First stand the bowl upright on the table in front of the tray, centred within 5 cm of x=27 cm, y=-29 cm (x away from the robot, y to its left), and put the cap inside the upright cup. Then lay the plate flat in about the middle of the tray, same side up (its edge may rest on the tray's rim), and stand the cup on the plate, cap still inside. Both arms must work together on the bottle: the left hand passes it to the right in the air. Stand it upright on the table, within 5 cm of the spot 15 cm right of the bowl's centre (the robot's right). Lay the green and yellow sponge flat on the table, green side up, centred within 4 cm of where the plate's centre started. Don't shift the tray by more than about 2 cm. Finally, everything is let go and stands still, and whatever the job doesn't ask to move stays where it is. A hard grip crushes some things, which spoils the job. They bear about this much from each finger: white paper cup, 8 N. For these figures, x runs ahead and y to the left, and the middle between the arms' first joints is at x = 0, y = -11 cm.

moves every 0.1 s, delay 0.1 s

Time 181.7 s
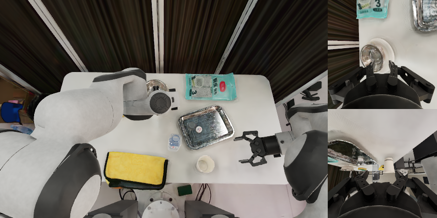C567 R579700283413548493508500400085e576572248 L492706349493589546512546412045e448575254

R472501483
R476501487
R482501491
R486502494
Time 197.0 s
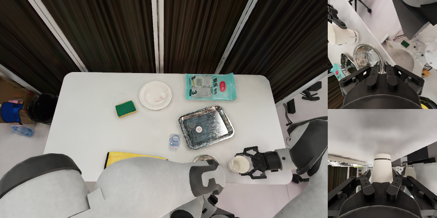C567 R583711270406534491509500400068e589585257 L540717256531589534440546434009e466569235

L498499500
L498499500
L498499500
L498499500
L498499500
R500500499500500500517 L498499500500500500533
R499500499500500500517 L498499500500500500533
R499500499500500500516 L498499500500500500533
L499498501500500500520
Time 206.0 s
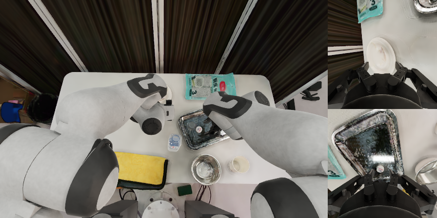C567 R552712313466594499500499400048e557565238 L490713350500577564501564423084e454579257

R500497498 L500496497
R500497498 L500496498
R500497498 L499497498
R500497498 L499498497
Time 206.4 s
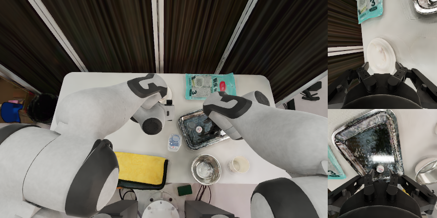C567 R553712313466594499500499400048e557565238 L491712350500576564500564424084e454579257

R500497498 L499499497
R499497498 L499500497
R499497497 L498501497
R499498497 L498501497
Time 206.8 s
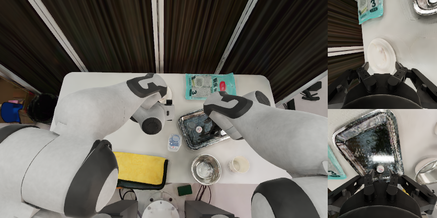C567 R553711313466594500500499400048e557565238 L491712350500577564500564423084e454579257

R499499497 L499500498
R500500497
R500500498
hold
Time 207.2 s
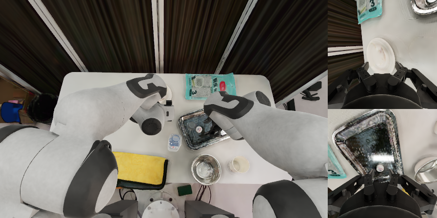C567 R552711313465594499500499400048e557565238 L490712349500577564500564423084e454579256

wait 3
R497507502 L499507501
R493513504 L498514501
R490519505 L497517500
R490523507 L497519499
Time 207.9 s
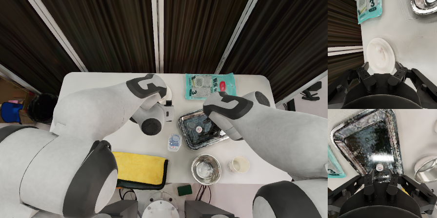C567 R551711312465594499500499400048e557565238 L490712349500577564500564423084e454579256

R494524508 L498519500
R497525509 L499518501
R499524510 L500516501
R500522512 L501514501
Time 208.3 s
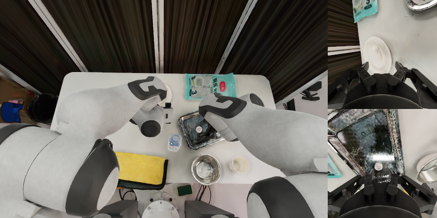C567 R548714312464593499500499400048e556566240 L489715347499578563499563422084e454579257

R501520512 L502512502
R500520512 L503513503
R500520512 L503514503
R500520511 L503514504
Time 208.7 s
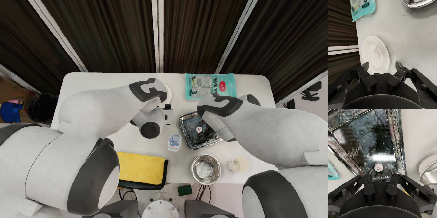C567 R547717312464593499500498400048e555567242 L489717346499578563499563422084e454580258

R501518511 L503513504
R502516511 L503511504
R502514511 L503511505
R503513511 L503511505
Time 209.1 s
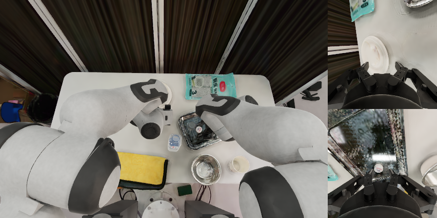C567 R546718312465593499500499400048e554568244 L489718346499578563499563422084e454580258

R502512509 L503511505
R502509506 L503511504
R501506503 L503509504
L503506504
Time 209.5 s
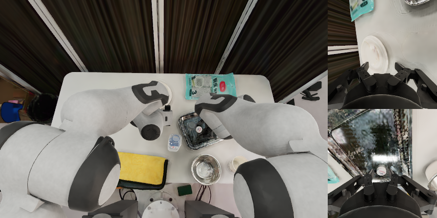C567 R547721315466594499500499400048e553570247 L489719346499577564500564423084e454581259

R499498499 L503502503
R499496499 L503499502
R499496498 L502497501
R499496498 L501496500
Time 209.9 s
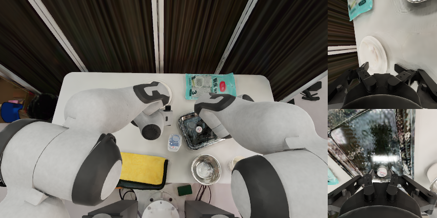C567 R547722315466594499500499400048e553571248 L489721347500577564500564423084e454583261

R499496498 L500497500
R499496498 L499497499
R499496498 L499498499
R499496498 L499498499
R500496498 L499498499
R500497497 L499498499
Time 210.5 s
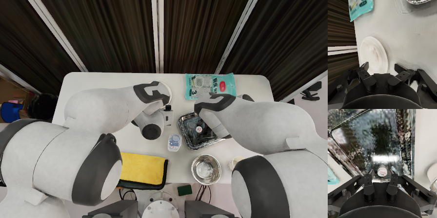C567 R547722315466594499500499400048e553571248 L490721347500577564500564423084e454583261

R500498497 L499498499
R500499496 L499498499
R500500497 L499498499
L499498499
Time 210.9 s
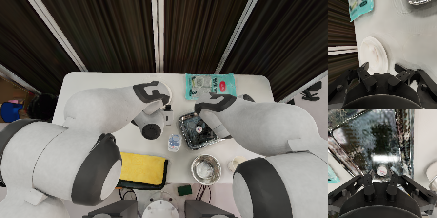C567 R547721315466594500500500400048e553570247 L490721347500577564500564423084e454583261

L499499499
L499499499
hold
hold
R500500501500500500460 L499499499500500501460
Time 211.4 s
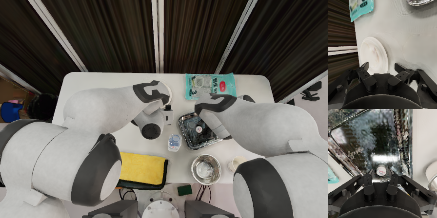C567 R547721314466594499500499400048e553570247 L490721347500577564500564423084e454583260

R500500501500500500460 L499499499500500501460
R500500501500500500460 L499500499500500501460
R500500501500500500468 L499500499500500501460
R500500501500500500471 L499500499500500501460
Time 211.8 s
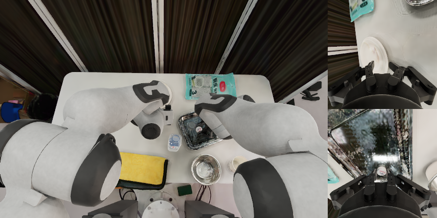C567 R547721314466594499500499400029e553570247 L490720347500577564500564423046e454583260

R500501501500500500471 L499498498500500501460
R500501501500500500471 L499498498500500501474
L500498498500500501489
L500500497500500501490
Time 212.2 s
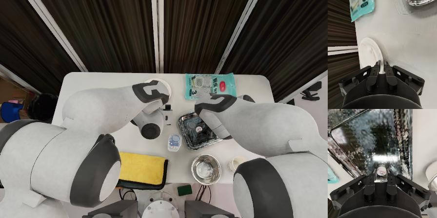C567 R547721314466594499500499400029e553570247 L490720347500577564500564423010e454582260

L499501497500500501490
L499501497
L499501497
L499501497
L500501497
R500492501500500499490 L500491500
R500484501500499498490 L500481503
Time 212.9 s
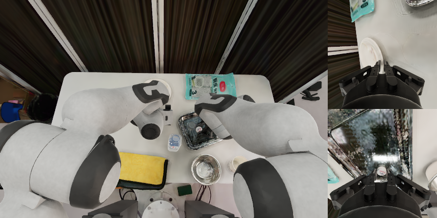C567 R547721314466594499500499400029e553570246 L489719347500577564500564423010e454581259

R502473499500499496490 L500467507
R503463496500499494490 L500457511
R510459485500498493490 L499447515
R517458473500498493490 L499442518
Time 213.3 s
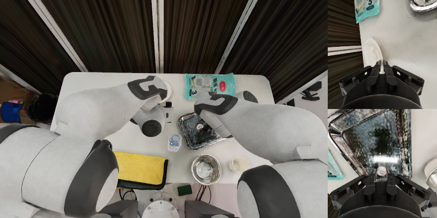C567 R548716317469595500501501400029e554568243 L489712349499577564499564423009e454578256

R522463463499498493490 L499443517501503500491
R525469459499499494490 L500445514502505501493
R523475460499499495490 L501453509501505501494
R521478461499499495490 L504456503502508503495
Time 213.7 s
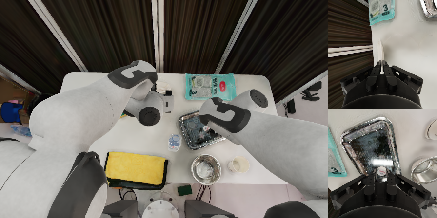C567 R554706311475597500503501400029e558562230 L489695355500575566497566425004e451572249

R521479462499498494490 L505456500503511505500
R521480464499499494490 L506455499504512505500
R523479463500499495490 L517460493505513506500
R526478462500499495490 L527467487505514507496
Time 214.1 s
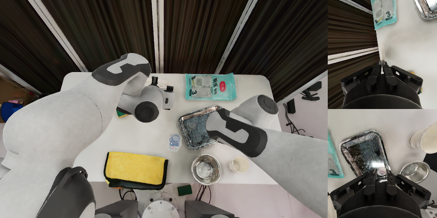C567 R560701302481598500504501400029e562558219 L491682355503573568485568428004e449568243

R525480464500499495490 L532476484505513507496
R524482464500499495490 L538486481505513507496
R523484464500499495490 L539492481506513507496
R524487464500499495490 L540495481506513508496
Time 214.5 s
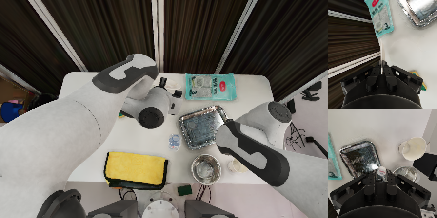C567 R567696294486599500506501400029e566557207 L500676350509571570471569433004e449565237

R517490471500500496490 L529495488505508505496
R517493471500500495490 L530494488506508505496
R519495470500499494490 L531493488507509505496
R522497467499499494490 L537493485507510506496
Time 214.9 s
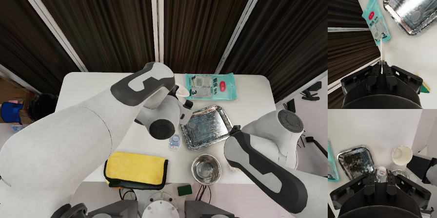C567 R573693287489599500507501400029e567557197 L510676343512569571460569440004e451564235

R517497473500499495490 L529493489506507503496
R518499472500500495490 L532493488506508504496
R519500471500499494490 L533492487507509504496
R521502468500499494490 L538492485507510505496
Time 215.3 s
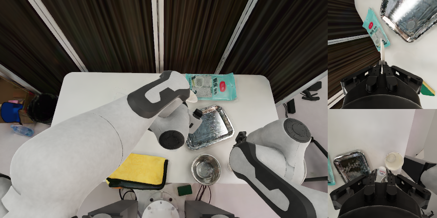C567 R578694280493600500508500400029e567557191 L520676338516567572451569447004e454564234

R516502474500499495490 L530492489506508504496
R513502478501499496490 L532492488506508505496
R510501482501499496490 L531493489507509505496
R510502484501499496490 L530493489507509505496
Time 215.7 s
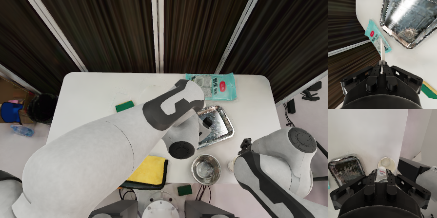C567 R583695274496600499508499400029e566558186 L530676332520565573444569454004e456564232

R509502486501499496490 L529494490506508504496
R507501489501499497490 L522495495505506503496
R505500492501499497490 L518495498504505503496
R503499495502498497490 L516495500504505503496
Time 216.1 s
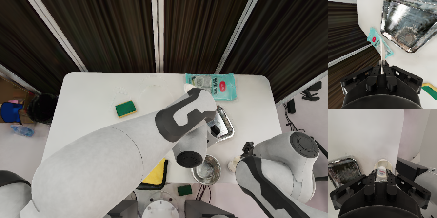C567 R585695271497600498507499400029e565558184 L537676327523563574438568461004e457564231

R502499495502498497490 L515496501504505503496
R502499495501498497490 L515496501504504502496
R502499495 L516496501504504502496
R502499496 L516496502504503501496
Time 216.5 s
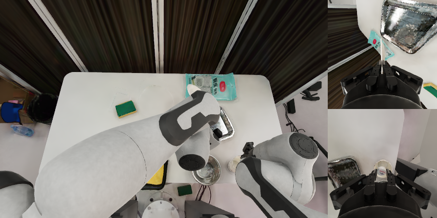C567 R585696271499600499509499400029e564558184 L540675325524563574435567464004e458564231

R501499497 L516496502504503501496
R500500498e504502493 L515497503504503501496
R498501497e505501496 L513497504503503501496
R497503497 L510497506503502501496
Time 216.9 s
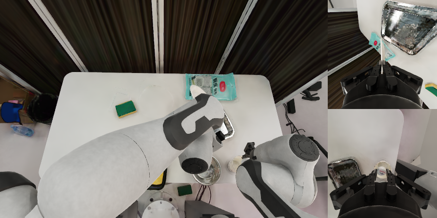C567 R587694271501600500509500400029e564559181 L542675323525562574434567467004e458564230

R496504497 L509498507503502501496
R496504498 L508498508
R497502499 L508498508
R498501500 L508498508
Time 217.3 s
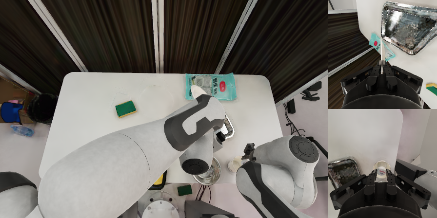C567 R586695270501600500509500400029e565559181 L542675323525562574433567468004e459564230

L508498507
R502499502 L507499506
R503499502 L504501505
R503498503 L501503504
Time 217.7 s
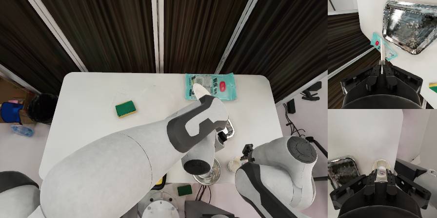C567 R585696269500600500509500400029e565559181 L544674324526560576432567470004e459565230

R503498503 L499503503
R503498503 L498502502
R503498503 L499500500
R503498503 L500499498
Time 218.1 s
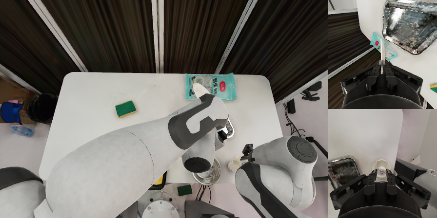C567 R585696269500600500509500400029e565559181 L544675325526560575432567470004e460565232

R503499502 L501498498
R502500501 L500498498
L500498498
L499498499
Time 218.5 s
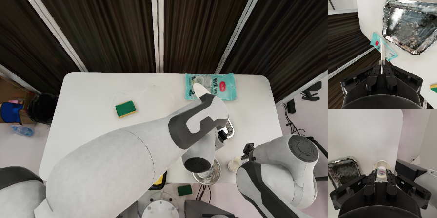C567 R586695270500600500509500400029e565559181 L545675325526560575432567470004e460565232

L499498499
L499498499
L499498499
L499499499
L499499499
L499498499
L499499499
L499499499
hold
